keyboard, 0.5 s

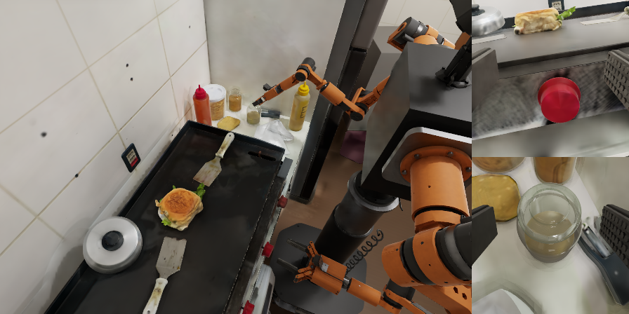R 118 914 1137, -48 76 44, 67 0 74, 71. L 149 866 331, -87 4 50, 50 15 85, 72. Camera 1072, 0 77 64, 100 0 0

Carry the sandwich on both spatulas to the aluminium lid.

R> a42 r11 s60 k4 q13
